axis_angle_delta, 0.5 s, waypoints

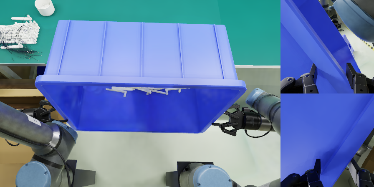R 255 -377 796, 10 99 -14, -87 2 -50, 48. L 257 269 799, 11 -99 -2, -87 -8 -49, 49. Camera 20 -44 1694, 36 -1 -93, 1 -100 2

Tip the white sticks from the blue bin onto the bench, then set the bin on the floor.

right position: 4.2 0.9 11.2; rotation: -0.04 -0.81 -0.58 0.2; gripper: 2.4
left position: 4.1 1.2 11.1; rotation: 0.42 -0.78 -0.47 0.2; gripper: 2.4
